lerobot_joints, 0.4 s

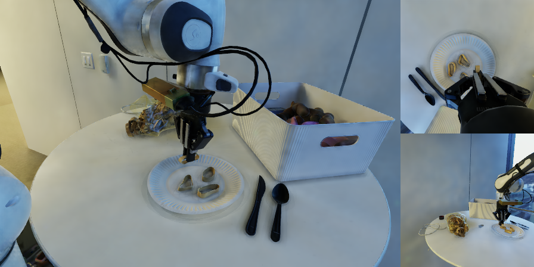R joints 1 -21 -24 -145 -9 121 16, 367 -156 57, -8 4 -100, 53 85 0, 11. Camera -62 -355 346, 83 33 -44, 39 -92 4
{"j1.pos": 1.2, "j2.pos": -21.0, "j3.pos": -23.8, "j4.pos": -144.9, "j5.pos": -9.3, "j6.pos": 120.9, "j7.pos": 15.8, "grip.pos": 13}

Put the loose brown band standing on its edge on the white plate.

{"j1.pos": 1.1, "j2.pos": -18.1, "j3.pos": -24.3, "j4.pos": -146.3, "j5.pos": -8.5, "j6.pos": 126.3, "j7.pos": 17.3, "grip.pos": 0}
